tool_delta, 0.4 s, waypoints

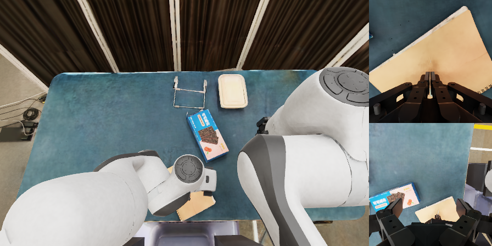R 204 531 138, 2 100 0, 5 0 -100, 85. L 5 808 90, 0 100 0, -11 0 -99, 2. Camera 844, -1 92 40, 100 1 0

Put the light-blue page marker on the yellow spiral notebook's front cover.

L500500500500500500522
